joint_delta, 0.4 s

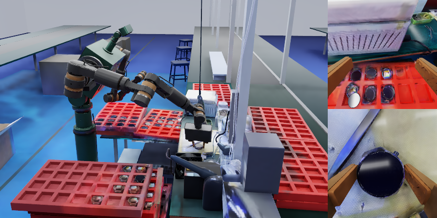R joints 21 77 139 43 -37 42 -75, 593 -193 19, 5 37 -93, 99 -14 0, 48. L joints -104 -83 127 -151 27 79 -16, 410 366 107, 79 -14 -59, -18 -98 0, 72. Camera 564 -1775 810, -10 93 -34, 99 10 0

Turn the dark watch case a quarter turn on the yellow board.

R500500500500500500500495 L513505494502498481504500
